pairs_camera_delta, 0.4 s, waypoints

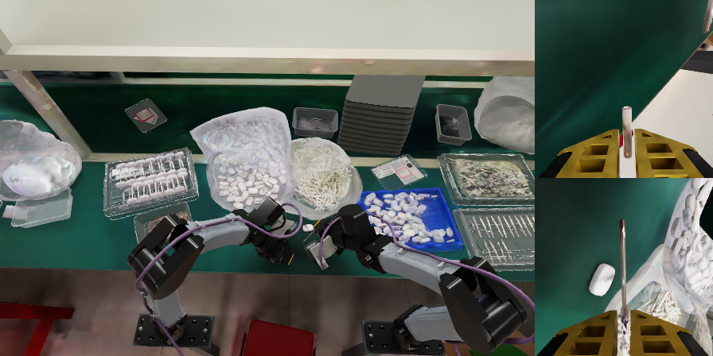R 152 157 958, -53 -5 84, -50 -79 -36, 4. L 57 241 943, 58 59 57, 67 6 -74, 5. Camera 965, -1 -54 -84

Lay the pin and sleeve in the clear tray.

R: position x=-1 y=-1 z=+0 rotation rx=+0.1 ry=-0.1 rz=+0.2 grip=-4 | L: position x=+18 y=-31 z=-18 rotation rx=+4.1 ry=+5.5 rz=-2.6 grip=-2
